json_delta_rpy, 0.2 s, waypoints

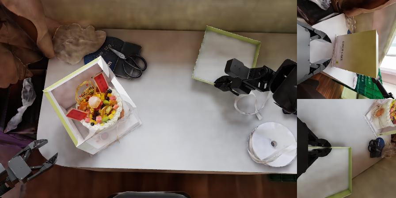R 511 -287 66, 24 47 -85, 94 -33 8, 2. L 277 347 66, 63 -70 -34, -74 -67 0, 61. Camera 164 -3 992, 30 -1 -95, -2 -100 0

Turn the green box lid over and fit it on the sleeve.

{"right": {"position": {"x": 0.4, "y": 1.0, "z": 3.7}, "rotation": {"roll": 1.1, "pitch": -8.5, "yaw": -1.1}, "grip": 0.00}, "left": {"position": {"x": 0.0, "y": 0.1, "z": 0.0}, "rotation": {"roll": 0.1, "pitch": 0.0, "yaw": 0.0}}}
